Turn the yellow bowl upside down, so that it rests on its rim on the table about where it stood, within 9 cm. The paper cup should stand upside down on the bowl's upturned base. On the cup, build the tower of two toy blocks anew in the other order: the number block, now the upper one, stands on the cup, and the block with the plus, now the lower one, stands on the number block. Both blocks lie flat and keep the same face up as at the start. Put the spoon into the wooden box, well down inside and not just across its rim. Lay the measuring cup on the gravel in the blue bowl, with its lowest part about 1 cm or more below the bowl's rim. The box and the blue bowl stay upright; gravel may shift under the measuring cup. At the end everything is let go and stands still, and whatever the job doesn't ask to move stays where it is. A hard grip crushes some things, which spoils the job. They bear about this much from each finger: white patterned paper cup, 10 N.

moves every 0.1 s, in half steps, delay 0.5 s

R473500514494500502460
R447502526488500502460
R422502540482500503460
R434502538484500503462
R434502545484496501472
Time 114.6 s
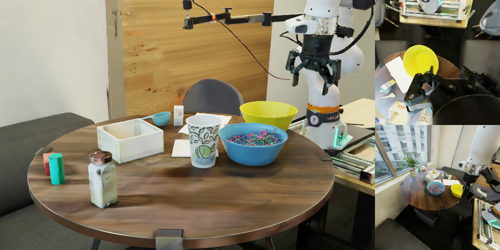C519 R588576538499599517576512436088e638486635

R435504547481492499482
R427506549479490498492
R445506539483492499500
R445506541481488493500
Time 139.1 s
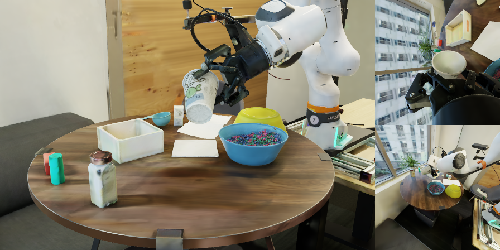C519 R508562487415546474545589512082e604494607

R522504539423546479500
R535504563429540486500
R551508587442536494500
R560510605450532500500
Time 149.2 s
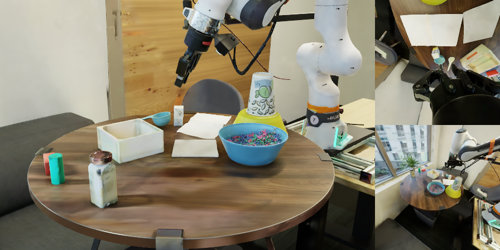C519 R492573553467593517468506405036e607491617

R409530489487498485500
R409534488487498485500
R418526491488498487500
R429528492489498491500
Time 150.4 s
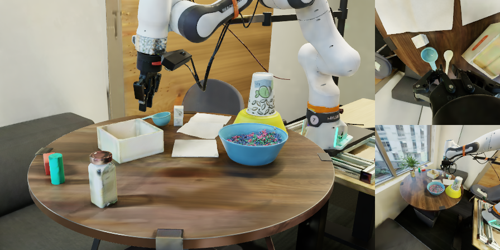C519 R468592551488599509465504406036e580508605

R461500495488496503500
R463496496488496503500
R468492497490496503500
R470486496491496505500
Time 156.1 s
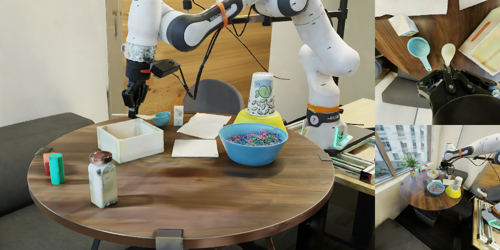C519 R461591546484599501469496405011e575513603

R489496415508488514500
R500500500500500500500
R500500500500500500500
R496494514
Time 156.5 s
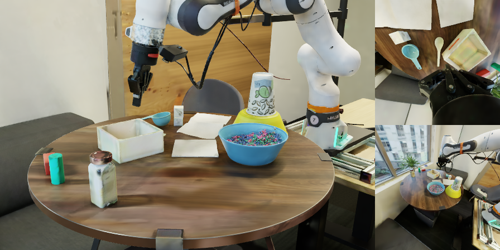C519 R466582531480598498477494403000e578512600

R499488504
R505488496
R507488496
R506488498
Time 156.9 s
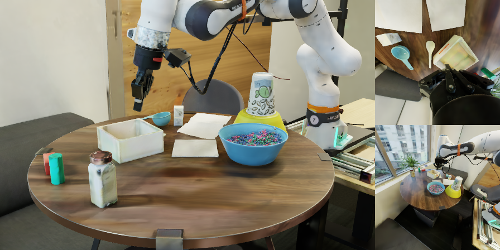C519 R467584524477597500481495402000e578515596

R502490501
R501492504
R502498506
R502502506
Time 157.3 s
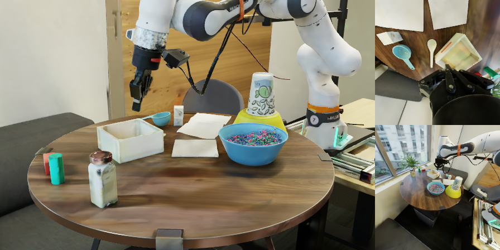C519 R466584524477597499481495402000e578514597

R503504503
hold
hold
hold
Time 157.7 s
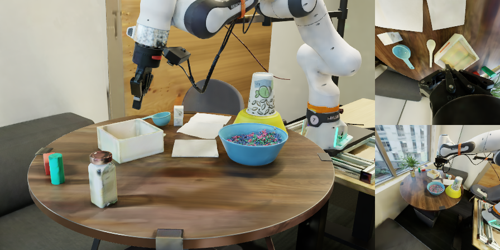C519 R466582524477597498481494402000e578514597

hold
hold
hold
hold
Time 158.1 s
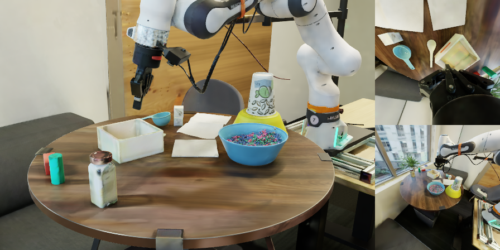C519 R467583524477597499481494402000e578514598

hold
R485498527493502492527
R472498552487502483527
R467496558484504480525
R461506566481504477515
R463516557480504475506
R465526544481504477500
R468526524484502480500
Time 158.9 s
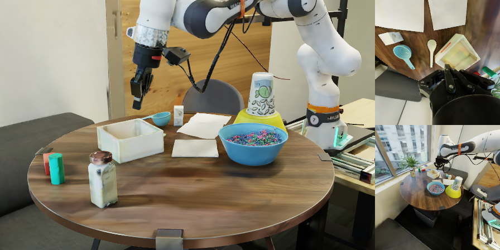C519 R466583527479598498481494402013e577514599

R473536506487502483500
R479538492489502483500
R483540484489502484500
R482536482490502486500
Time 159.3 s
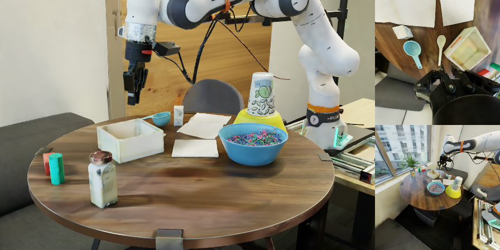C519 R461583540490599491477489403028e573515604

R483532484490502488500
R483526486491502490500
R484524488491502490500
R484522488491502492500
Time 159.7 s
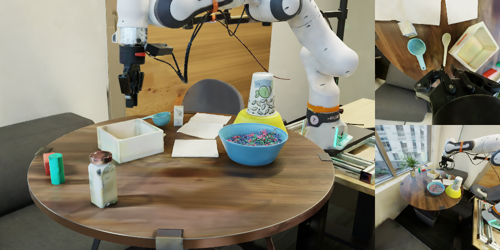C519 R460588543498599488475488404028e569519606

R484522488491502492500
R486518488492502494500
R488512487493502496500
R488508487493502496500
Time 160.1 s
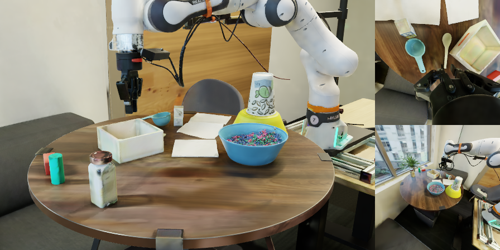C519 R459592544503599486474487404028e566523606

R490504486493500498500
R490504486495500497500
R490506486495500497500
R490506488
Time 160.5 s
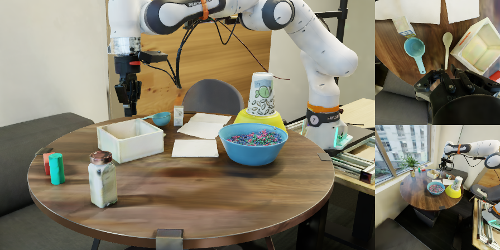C519 R459594544505599485473487405028e564525606

R489502491
R492498494
R495494497
R500494500
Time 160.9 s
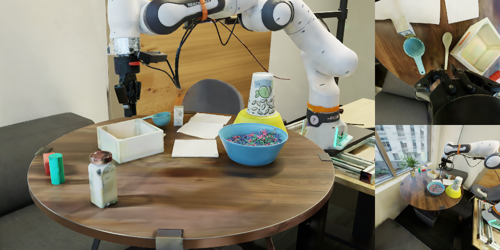C519 R459594543506599484473486405028e564527605

R502496499
hold
R504500501
R504500501
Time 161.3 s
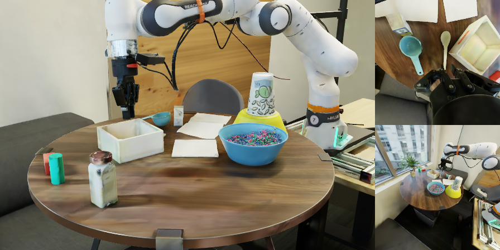C519 R457595542506598483473485405028e562529605

hold
hold
hold
hold
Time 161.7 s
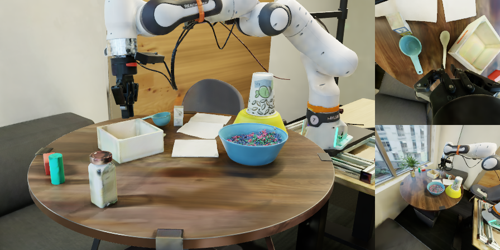C519 R457595542506598482473485405028e562530605

hold
R503500503
R503500503
R501500504
R501500504
R501498504
R501498504
R499498504
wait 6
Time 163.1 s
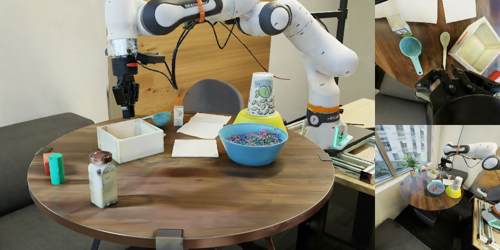C519 R458595542506598483473485405028e562529605

hold
R500528492
R503554489
R503554489
R504556486
R504552484
R502536485
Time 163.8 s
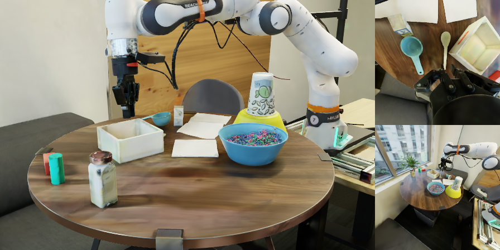C519 R458595542507598483473485405028e562529605

R500530485
R498526486
R497518488
R497514488
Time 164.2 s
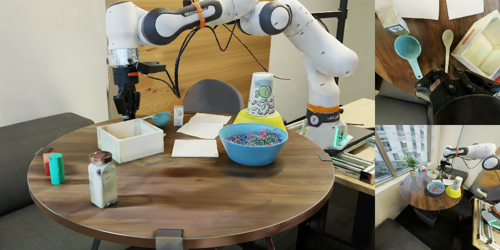C519 R459603542507598483472486405028e562529605

R495510489
R495508489
R495508489
R495508489
